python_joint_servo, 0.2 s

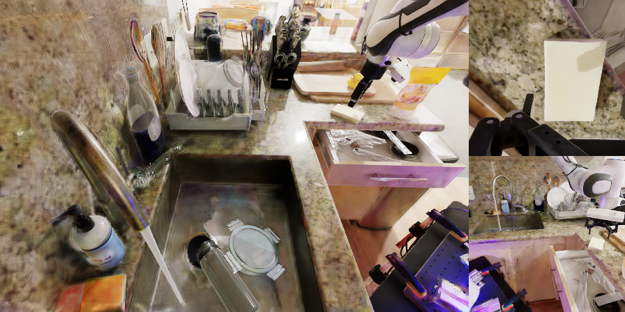R joints -9 27 -14 -106 16 137 -49, 620 -242 221, 12 3 -99, -26 97 0, 88. Camera 247 611 669, 59 -43 -68, -58 -82 2
arm.servo_j([-0.162, 0.478, -0.248, -1.855, 0.280, 2.399, -0.857])
arm.gripper.move(0.088)

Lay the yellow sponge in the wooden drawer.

arm.servo_j([-0.167, 0.516, -0.237, -1.855, 0.297, 2.439, -0.869])
